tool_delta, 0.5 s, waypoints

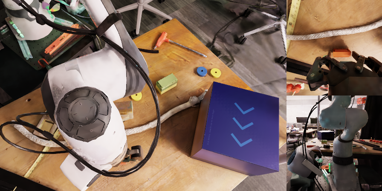R -75 573 92, -1 100 0, 100 1 7, 82. Camera 588, 0 89 46, 100 0 0

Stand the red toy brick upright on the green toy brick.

R500500500500500499442
